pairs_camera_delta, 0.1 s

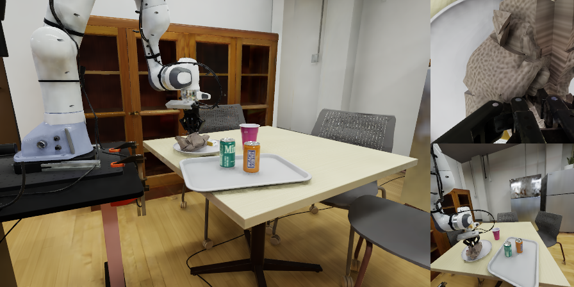R -102 -30 1151, 4 96 27, -86 -11 50, 15. Camera 317, 0 -97 -25

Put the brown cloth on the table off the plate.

position x=-19 y=-5 z=-14 rotation rx=-1.5 ry=-0.6 rz=+2.4 grip=-15
